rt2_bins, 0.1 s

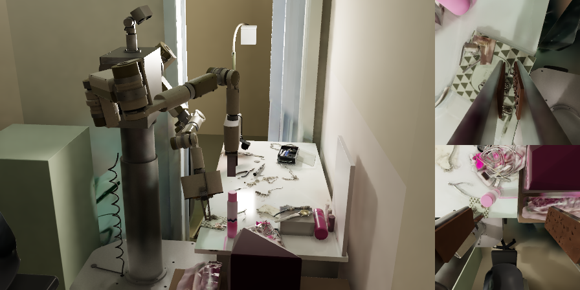R 423 -359 293, 1 0 -100, 0 -100 0, 83. L 320 -222 28, 21 -38 -90, -97 -20 -14, 9. Camera 523 -1775 890, -10 93 -34, 99 11 0

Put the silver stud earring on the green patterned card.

0 128 128 128 128 128 128 1 128 128 128 128 128 128 229
